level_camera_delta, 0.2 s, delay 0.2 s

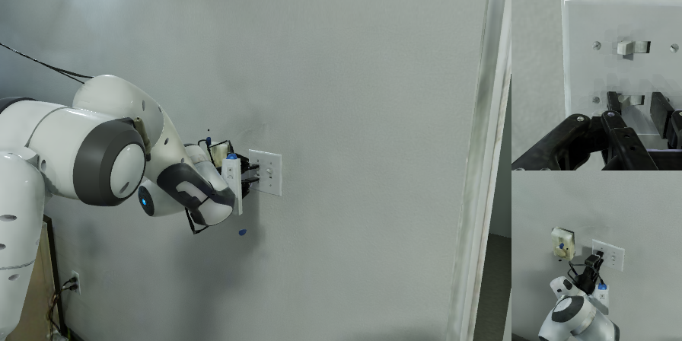R -3 287 1143, 67 0 74, 0 100 0, 32. Camera 770, 0 24 97, 100 -1 0

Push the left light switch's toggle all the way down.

R501513501500500500500
